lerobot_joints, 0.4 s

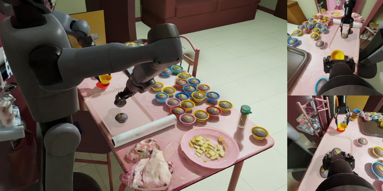R joints -137 -65 74 106 68 -6 -19, 332 71 50, -13 59 -80, 97 23 1, 50. L joints -40 6 94 -115 -38 17 46, 331 274 72, 20 -54 -82, -94 -34 0, 73. Camera -92 -980 869, 38 73 -57, 89 -46 1
{"right_j1.pos": -137.4, "right_j2.pos": -64.6, "right_j3.pos": 74.2, "right_j4.pos": 106.4, "right_j5.pos": 67.8, "right_j6.pos": -6.2, "right_j7.pos": -18.5, "right_grip.pos": 49, "left_j1.pos": -39.8, "left_j2.pos": 6.3, "left_j3.pos": 93.9, "left_j4.pos": -115.1, "left_j5.pos": -38.2, "left_j6.pos": 17.0, "left_j7.pos": 45.7, "left_grip.pos": 71}

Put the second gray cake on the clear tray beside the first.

{"right_j1.pos": -139.0, "right_j2.pos": -65.2, "right_j3.pos": 73.7, "right_j4.pos": 105.2, "right_j5.pos": 67.0, "right_j6.pos": -5.5, "right_j7.pos": -18.0, "right_grip.pos": 46, "left_j1.pos": -39.6, "left_j2.pos": 8.5, "left_j3.pos": 93.7, "left_j4.pos": -114.2, "left_j5.pos": -36.8, "left_j6.pos": 15.4, "left_j7.pos": 47.5, "left_grip.pos": 69}
